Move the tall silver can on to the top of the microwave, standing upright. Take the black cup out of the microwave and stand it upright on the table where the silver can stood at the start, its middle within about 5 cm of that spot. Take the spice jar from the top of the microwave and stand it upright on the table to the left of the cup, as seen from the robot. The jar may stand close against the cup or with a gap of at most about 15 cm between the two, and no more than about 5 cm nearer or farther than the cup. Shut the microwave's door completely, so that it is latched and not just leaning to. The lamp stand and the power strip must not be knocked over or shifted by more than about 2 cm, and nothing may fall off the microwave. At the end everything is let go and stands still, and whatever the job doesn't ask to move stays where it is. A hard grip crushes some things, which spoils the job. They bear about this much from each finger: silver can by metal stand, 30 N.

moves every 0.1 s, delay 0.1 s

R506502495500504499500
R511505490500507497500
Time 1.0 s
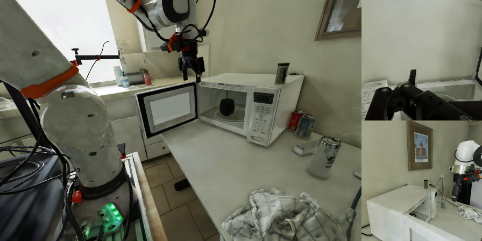C525 R511533416505600507442497581089e427444325

R523510480500514495500
R533514470500519492500
R542519461500523490500
R545520456500526489500
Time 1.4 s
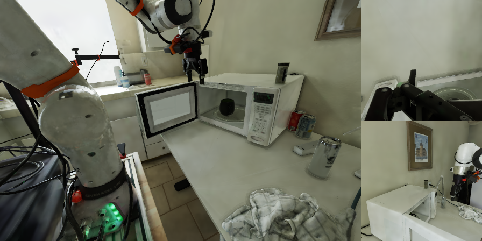C525 R521536410512599507458499591089e427444325

R548522454500527488500
R550522453500527487500
R554524453499527486500
R556526454499527486500
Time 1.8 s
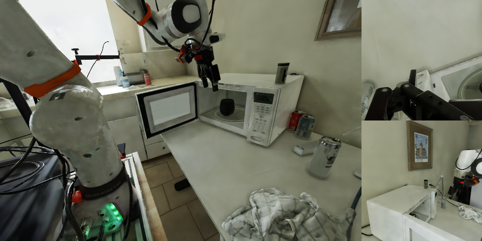C525 R535542398524597503481501598089e428443328

R560528455499526486500
R564530456499525486500
R567531458499523486500
R568533461499522487500
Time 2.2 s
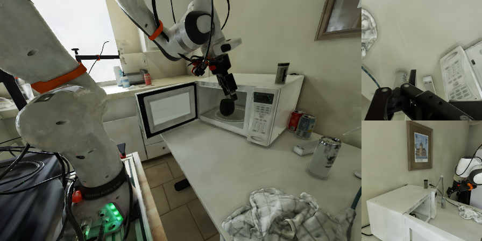C525 R553549383538592494507504600089e436443332

R571532465499520487500
R574531469499519487500
R578531472500517487500
R580531474500515487500
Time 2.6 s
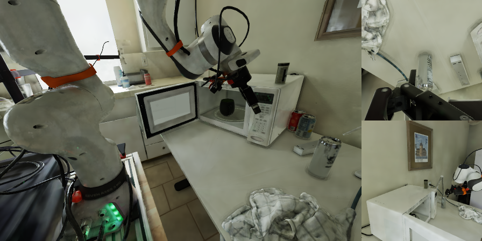C525 R573558371548586482527505596089e453445334

R582532476500513487500
R583533476499512487500
R580532476498510488500
R576530478497509488500
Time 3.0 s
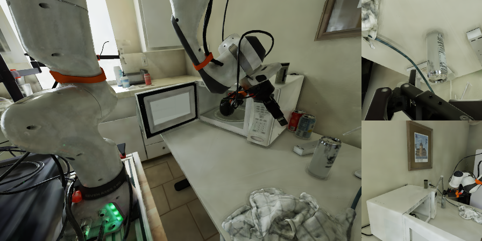C525 R595568362556579475539502592089e473452332

R563523484497507490500
R551518489497505492500
R533509495497503494500
R520502498498502496500
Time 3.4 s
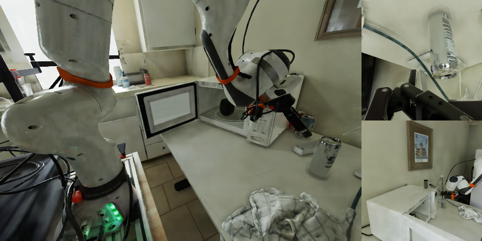C525 R610575358560574471544500590089e487460332

R511497499498502497500
R506495498498501497500
R504495498498501497500
R503497497498501498500
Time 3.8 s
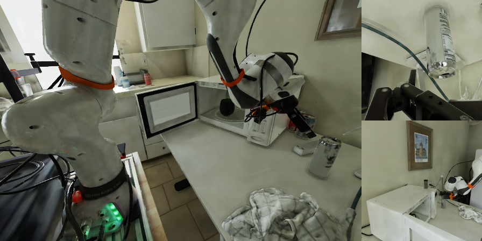C525 R612575358561573470544500590089e489461332

R502498497
R501498498
hold
hold
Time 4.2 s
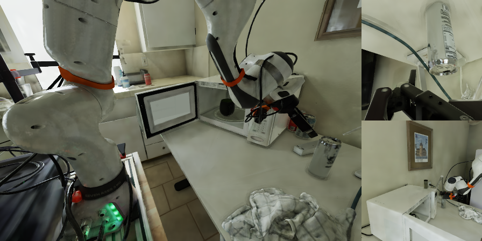C525 R612574357562572469545500589089e489462333

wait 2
R506507498
R512514496
R521524493
R527533492
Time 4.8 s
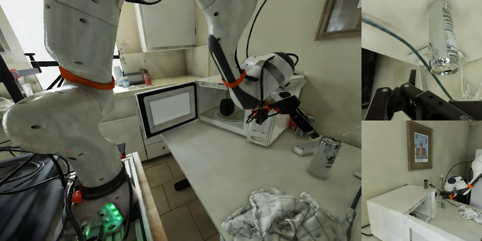C525 R614576356562572468545501589089e491464333

R530536493
R530535495
R528531497
R525527499
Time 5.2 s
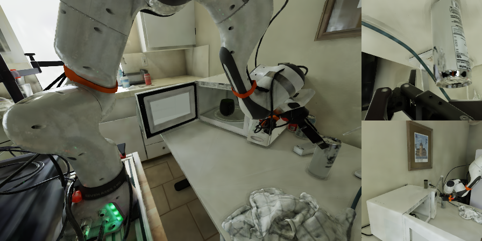C525 R621585352561572466546502589089e498470332

R522522500502498500500
R520520500502498500500
R514514501502498500500
R510509503502498500500
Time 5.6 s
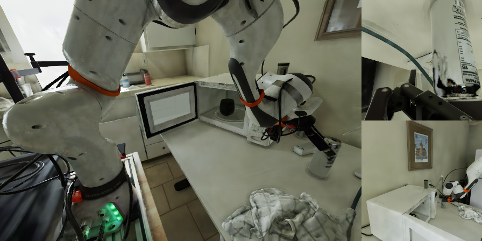C525 R626591350561571466546502589089e502476332

R506505504502498500500
R503503505502498500500
R502502504502498500500
R501503503503498500500
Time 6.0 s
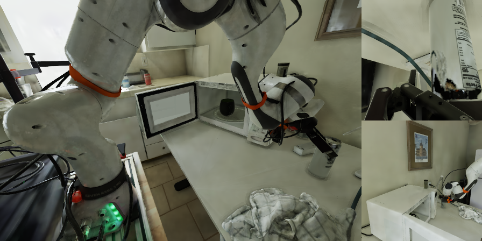C525 R628591351562571467545502589089e503477332

R501503502
R501502501
hold
hold
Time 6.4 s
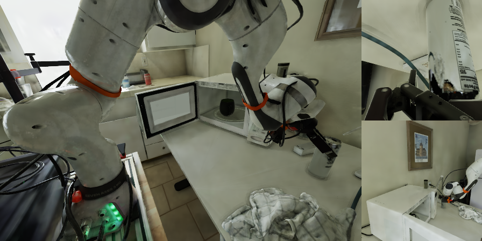C525 R628592351562572469544500590089e504477332

hold
hold
hold
R499500499500500501468
R499500499500500501468
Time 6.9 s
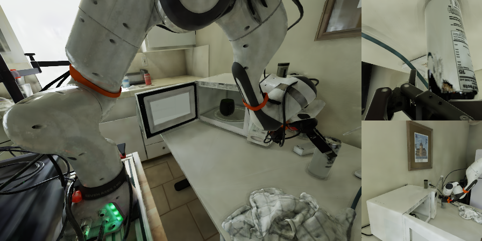C525 R628592351562572469544500590086e504478332

R499500499500500501470
R499500499500500501481
R499500500500500501490
hold
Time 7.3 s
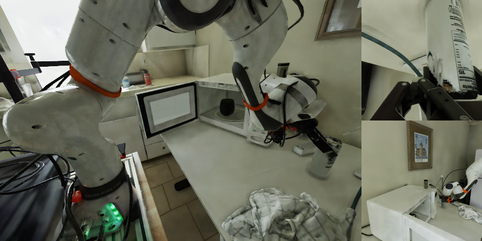C525 R628592351562572469544500590057e504478332

hold
hold
hold
hold
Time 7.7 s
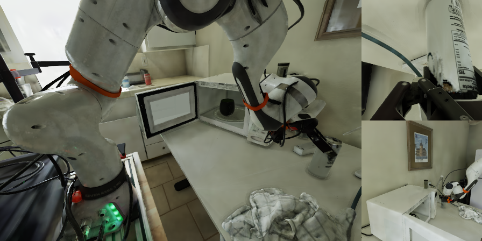C525 R628592351562572469544500590057e504478332

hold
R499489500
R499476500
R498453501
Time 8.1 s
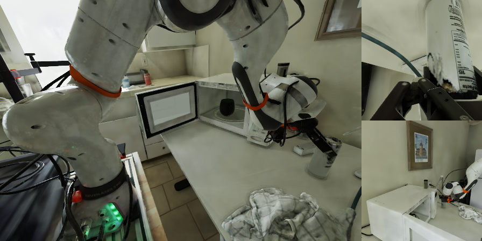C525 R628591352561573470544500590057e503476331

R496432501
R490416504498499499500
R482409505498498499500
R472409509497498500500
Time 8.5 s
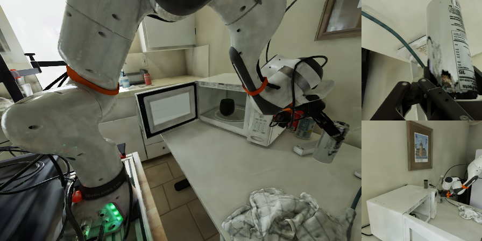C525 R631571355563573473542498591057e496469331

R465412512497498501500
R459417516497497501500
R456420519497497501500
R454423519497496501500
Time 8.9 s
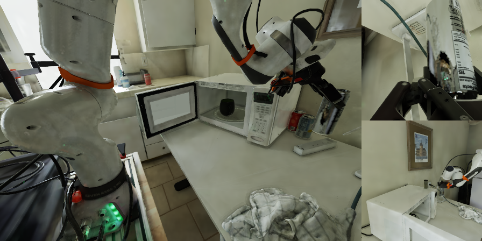C525 R625544363565572476537498593057e484458332

R454424519497496501500
R456428517497497501500
R459432515497497501500
R465446510497498501500
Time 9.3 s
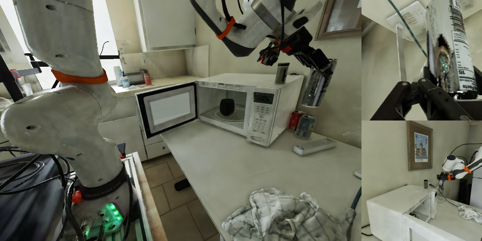C525 R616521372566572479532498595057e470450333

R471458506
R479477500
R485491497
R489499495
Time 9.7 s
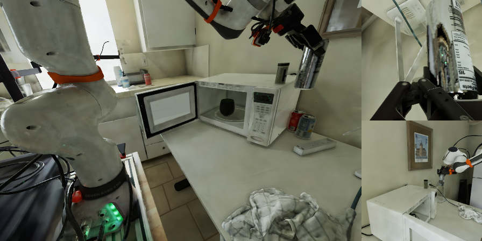C525 R611510375566572480529500596057e463448334

R491501495
R492500495
R492498495
R493497496
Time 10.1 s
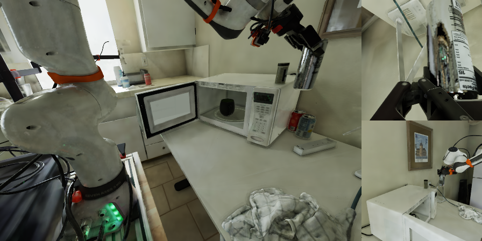C525 R610511374566572479530500595057e462447334

R494497497
R496498498
R498499498
hold
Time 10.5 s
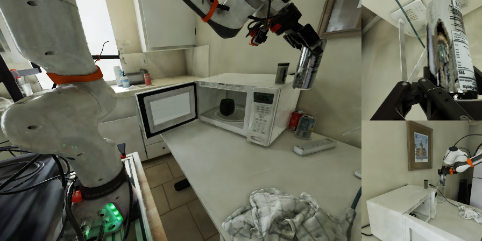C525 R608510373565572478531501595057e461447334

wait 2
R501501502
R501500502
R501500502
hold
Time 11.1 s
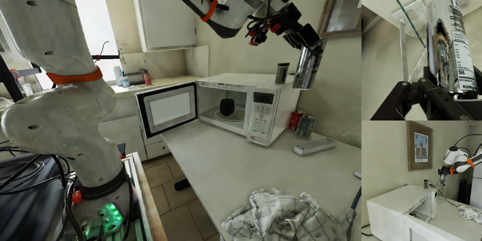C525 R608510373565572478531501595057e461447334

hold
hold
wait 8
R497498511500498499500
R493495521500497499500
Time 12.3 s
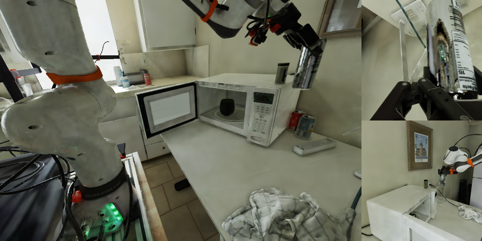C525 R608510374565572478531501595057e461447335

R485491541500494499500
R478486555500492499500
R473482567500491500500
R471480571500492500500
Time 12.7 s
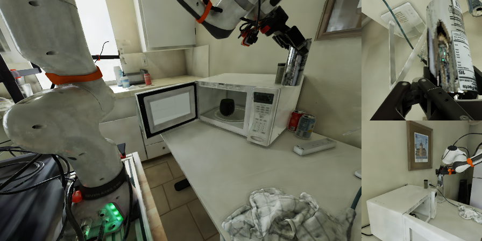C525 R603509389568572484523500597057e460447336

R473481574499492500500
R476484576499492500500
R483489578499492500500
R490494580500492500500
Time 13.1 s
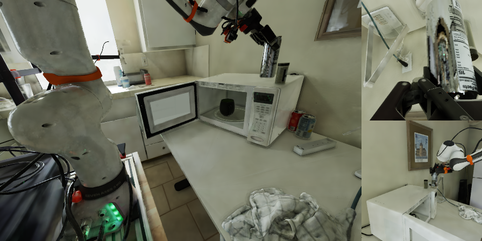C525 R593504413569572491513500599057e460447340

R499498581499492500500
R505501583499492500500
R510503584499493500500
R512504585500493499500
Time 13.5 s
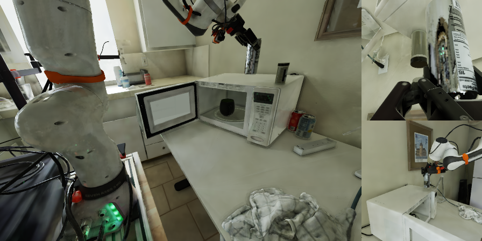C525 R588503438569573497504501600057e467452347

R513511574500495499500
R514518562500496499500
R515522540
R515523522
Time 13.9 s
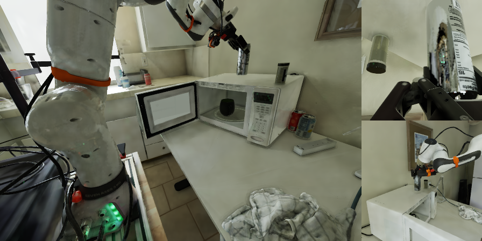C525 R588510459568573502497500600057e477460356

R514519508
R513515501
R510506500
R509500500
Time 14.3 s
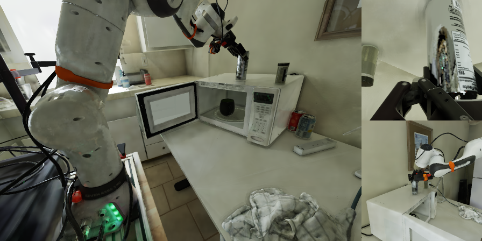C525 R589515460568574501498500600057e480463358

R508500500
R508500500
R508500500
R508500500
R506500501
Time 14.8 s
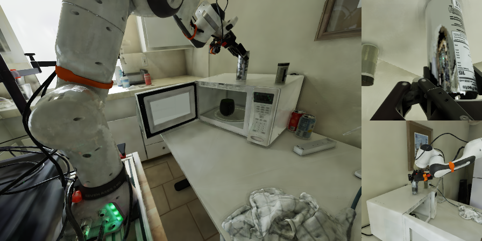C525 R590515460569573501498501600057e480463358

R505500502
R503500502
hold
hold
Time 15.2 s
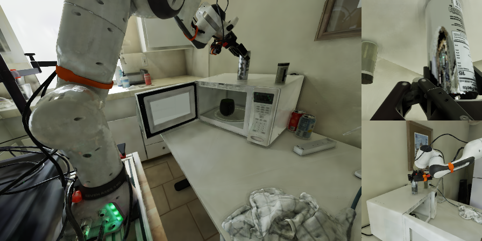C525 R591515460569572501498501600057e481464359

hold
hold
hold
R499500500500500500532
R499500500500500500532
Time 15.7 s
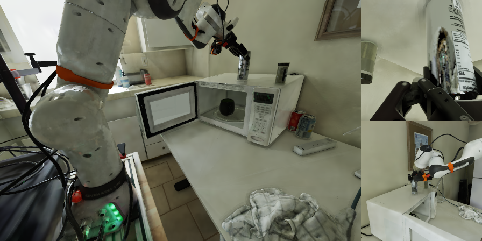C525 R591515461569572501498501600060e481464359

R499500500500500500530
R500499499500500500520
R500499499500500500511
R500499499
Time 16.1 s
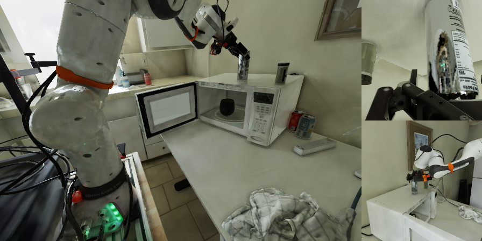C525 R591515461569572501498501600089e481464359

hold
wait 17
R488499498
R477500498
R455501497
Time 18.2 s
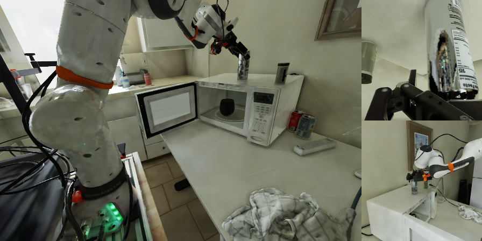C525 R590514461570572501498500600089e478462358

R435503496
R419508492499498499500
R410514487499496497500
R411526479498493493487
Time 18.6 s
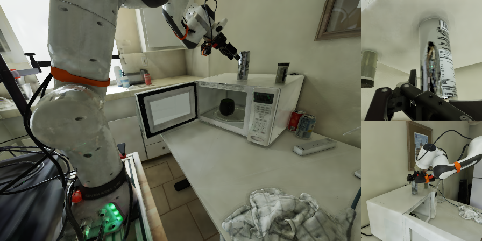C525 R573515463571571504495500600089e471456355

R415536472498490490487
R424546467497486485477
R430554464497484483487
R440561467497482481476
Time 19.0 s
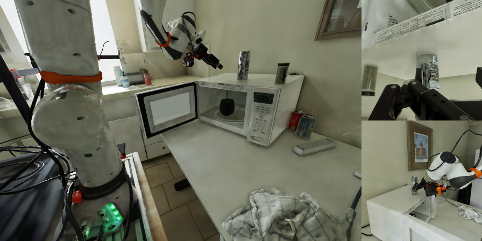C525 R550527459578561512482503598066e457449349

R448564471497481481485
R466568483497480482476
R482571494498480482483
R510564512499484485487
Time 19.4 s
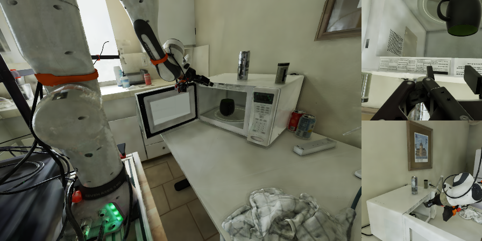C525 R539548451585546527463514592039e455448348

R533559527500488489495
R548545540501493493500
R557534547502496496500
R551523546502497498500
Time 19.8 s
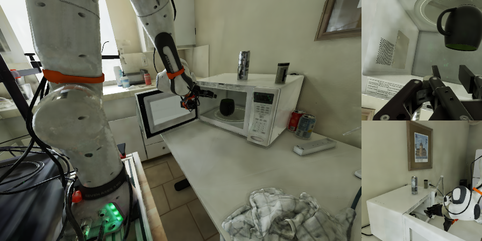C525 R549563454586539534457519588035e467454354

R542516542
R526510532
R513505524
R505502518
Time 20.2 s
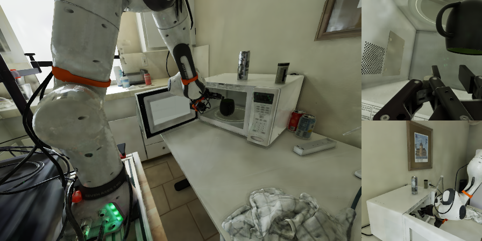C525 R560567461586538535457517589035e477461358

R502500515
R501499514
R500499513
R500500512
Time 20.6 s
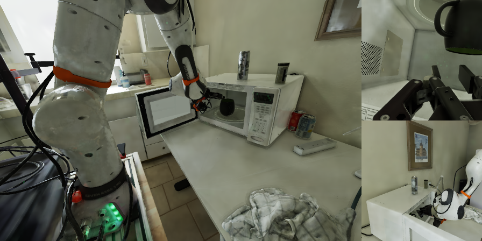C525 R560566463586537535456517588035e478462359

R500502508
R500502505
hold
hold
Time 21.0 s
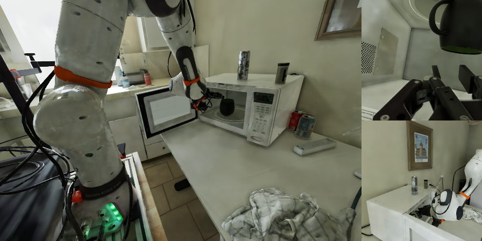C525 R560567465585537536455518587035e479463360

hold
R499498499
R499498499
R499498499
R499498499
R500499498
R500499498
R500499498
R500499498
R500499498
R500499498
R500499498
R500499498
R500499498
R500499498
R500499498
R509502503
R519506509
R532510517
R542517525
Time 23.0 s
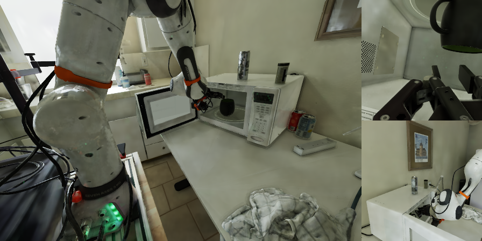C525 R563566466586536536456518588035e481465361

R543524528
R542529528
R535530525
R529528522
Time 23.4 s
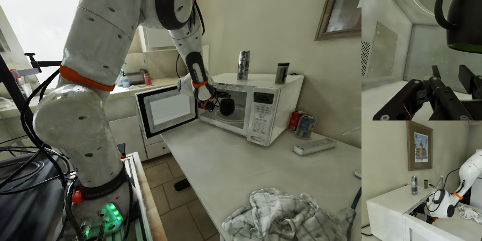C525 R574569471586536536456518588035e486471363

R525526519
R523524517
R522523516
R521522516
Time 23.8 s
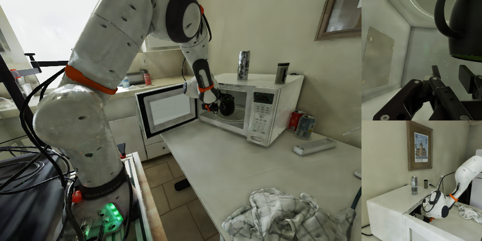C525 R580573474586536536456518588035e491477366

R516519513
R510516511
R506514509
R504512508
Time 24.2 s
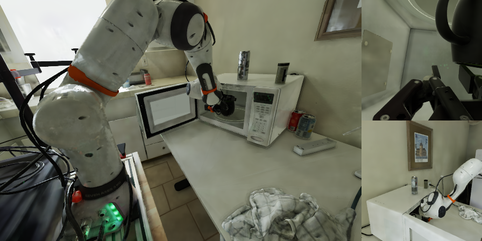C525 R583576475586536536456517588035e493481367

R503511507
R502510507
R502509506
R501507505
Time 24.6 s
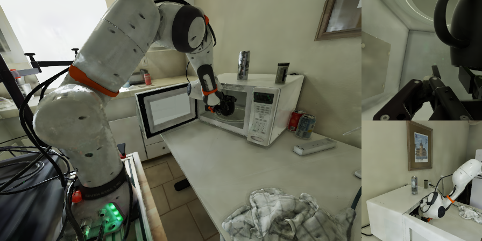C525 R584577476586537536455518588035e494482367

R500504503
hold
hold
hold
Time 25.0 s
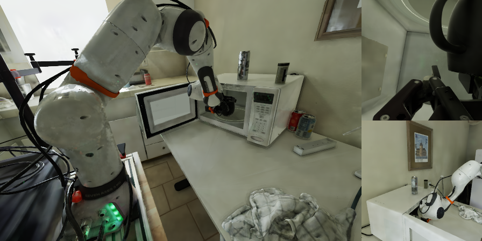C525 R584578477585537537455518587035e494484368

hold
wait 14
R499499499500501500466
R499499499500501500466
R499499499500501500469
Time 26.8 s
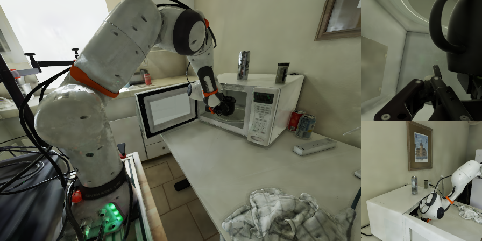C525 R584579477585537537455518587022e494484368

R500498499500501500478
R501498499500501500488
R501498499500501500494
R501498499500501500494
